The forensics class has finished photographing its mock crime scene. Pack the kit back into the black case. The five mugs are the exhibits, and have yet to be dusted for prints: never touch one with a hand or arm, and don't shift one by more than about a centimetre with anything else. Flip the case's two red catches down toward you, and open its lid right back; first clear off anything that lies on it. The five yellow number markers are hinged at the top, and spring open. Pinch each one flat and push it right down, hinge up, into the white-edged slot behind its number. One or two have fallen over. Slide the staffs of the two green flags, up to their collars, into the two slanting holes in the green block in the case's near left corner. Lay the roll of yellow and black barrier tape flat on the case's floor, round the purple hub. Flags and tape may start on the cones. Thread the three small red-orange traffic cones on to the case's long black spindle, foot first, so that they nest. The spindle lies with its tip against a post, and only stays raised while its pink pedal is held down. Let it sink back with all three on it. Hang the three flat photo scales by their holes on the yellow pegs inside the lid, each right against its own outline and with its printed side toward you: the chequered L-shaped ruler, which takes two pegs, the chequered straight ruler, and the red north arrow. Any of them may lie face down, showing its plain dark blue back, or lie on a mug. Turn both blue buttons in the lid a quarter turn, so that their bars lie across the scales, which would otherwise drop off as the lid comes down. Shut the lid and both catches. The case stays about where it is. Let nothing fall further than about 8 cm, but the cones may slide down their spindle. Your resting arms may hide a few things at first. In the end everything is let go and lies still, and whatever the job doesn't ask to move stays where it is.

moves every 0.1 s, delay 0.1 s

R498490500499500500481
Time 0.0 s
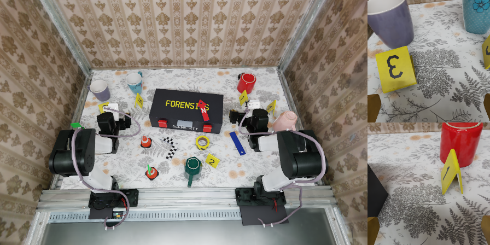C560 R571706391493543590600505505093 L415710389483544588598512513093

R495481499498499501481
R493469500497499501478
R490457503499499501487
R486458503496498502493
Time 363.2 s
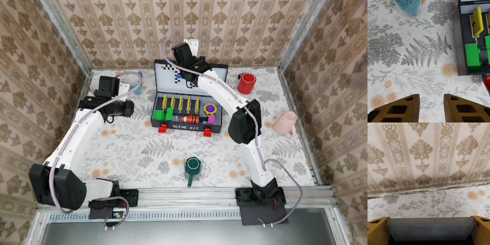C560 R508664433511548587599500487070 L440677376509582556599500483020

R496495461492500501500
R496495458492500500500
R496496457492500500500
R496497457492500500500
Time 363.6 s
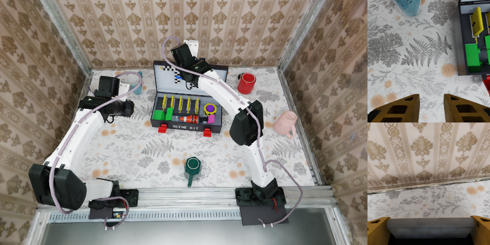C560 R508662428510550586599501488070 L440677376509582556599500483020

R496498457492500500500
R496500458492500500500
R496501458492500501500
R495502458492500501500
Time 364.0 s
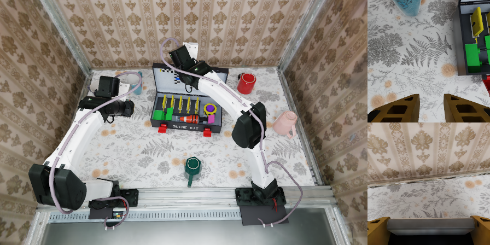C560 R507662423510552585599500488070 L440677376509582556599500483020

R495504458491500501500
R495505458491500501500
R495506458491500501500
R495507457491500501500
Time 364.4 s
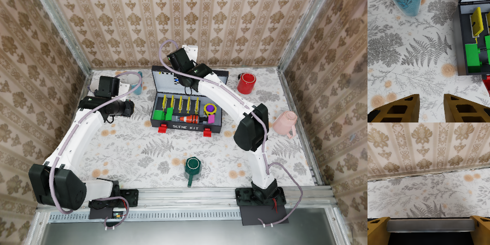C560 R506661417510555583599501488070 L440677376509582556599500483020

R495509458492500500500
R495510458492500500500
R495511459492500501500
R495512460491500501500
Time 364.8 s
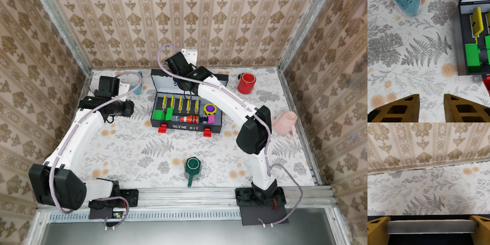C560 R505662411510556582599500487070 L440677376509582556599500483020

R495513460491499501500
R495514460491499501500
R495517458490499501500
R495518457490499500500
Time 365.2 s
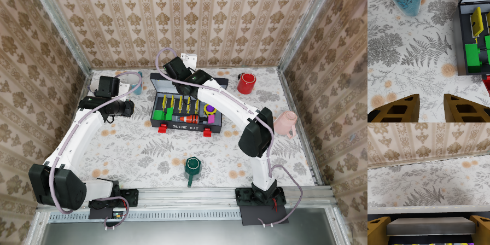C560 R505663406511558581599501487070 L440677376509582556599500483020

R495521455489499500500
R495524454489499500500
R495526454488498500500
R495528455488498500500
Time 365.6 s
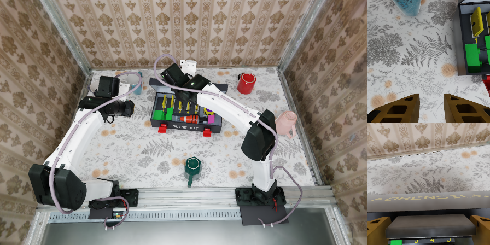C560 R504666398511561578599501485070 L440677376509582556599500483020

R495530457488498500500
R495532458488497499500
R495534459488497499500
R495536460488497499500
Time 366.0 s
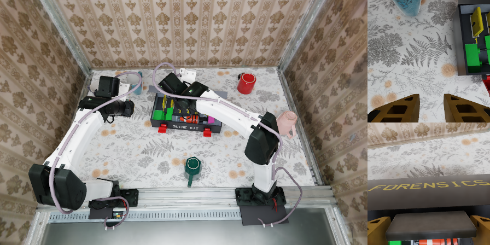C560 R503671390510564576599503484070 L440677376509582556599500483020

R496537462489497498500
R496538464489496498500
R496539467490496498500
R496538470490496498500
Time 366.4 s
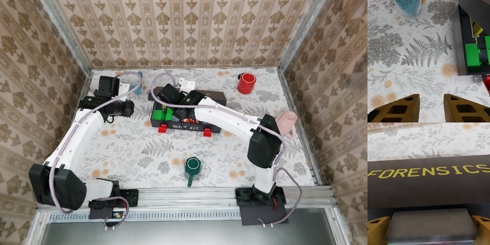C560 R502678383510568573599502485070 L440677376509582556599500483020

R497537474491497499500
R497536477492497500500
R497534480494498501500
R497532483496499501500
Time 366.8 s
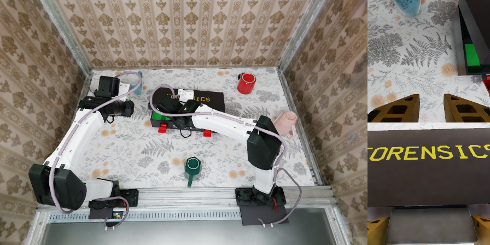C560 R501689376509574567599500487070 L440677376509582556599500483020

R498529486497499501500
R498527488
R499521491498499500500
R499518492
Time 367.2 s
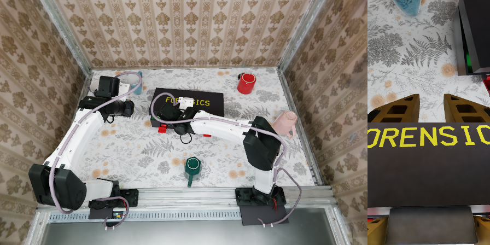C560 R501696373508576565599501487070 L440677376509582556599500483020

R499517493498499499500
R499519493
R499519493
R499517494
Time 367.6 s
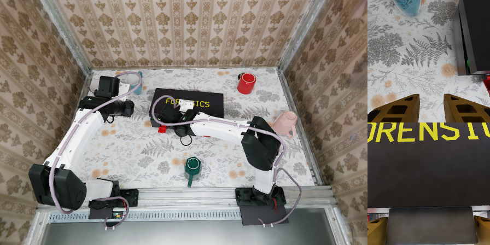C560 R501700372507577564599502487070 L440677376509582556599500483020

R500515494
R499514495499499498500
R500513495
R500511495
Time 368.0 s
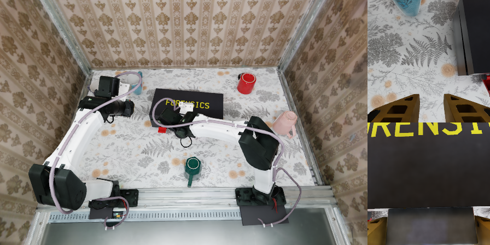C560 R501703372507578563599501487070 L440677376509582556599500483020

R500508496
R500506496
R500505496
R500505496
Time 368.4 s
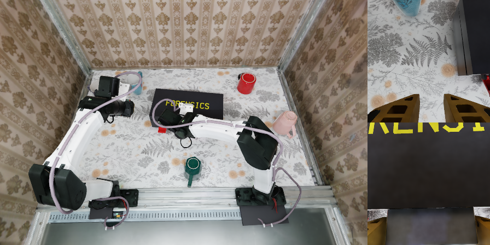C560 R501704371507578562599501487070 L440677376509582556599500483020

R500504496
R500503497
R500502497
R500501497
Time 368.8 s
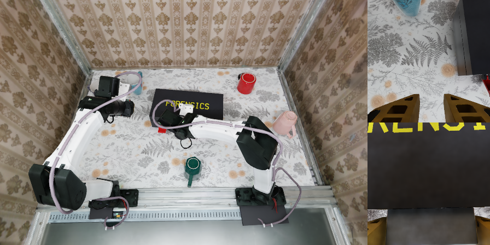C560 R501705371507578562599501487070 L440677376509582556599500483020

R500501497
R500500497
R500499498
R500499498
